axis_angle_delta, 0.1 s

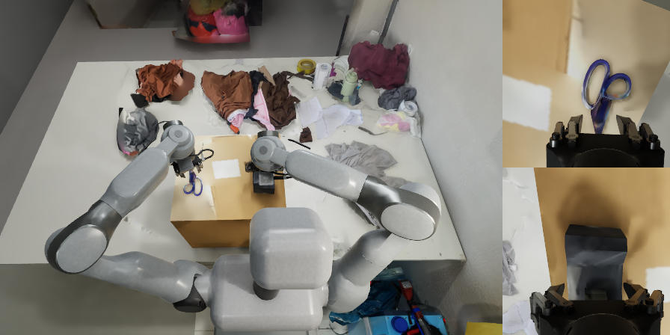R 409 -10 446, 36 -1 -93, -1 100 -1, 89. L 405 265 429, 15 5 -99, -36 93 0, 53. Camera -101 27 1352, 50 1 -87, -1 -100 -2

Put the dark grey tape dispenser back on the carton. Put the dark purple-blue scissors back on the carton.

right position: -1.6 0.3 5.2; rotation: 0.50 -0.86 0.09 1.0; gripper: 8.9
left position: -0.4 -0.2 4.3; rotation: 0.46 -0.89 -0.02 0.9; gripper: 5.4
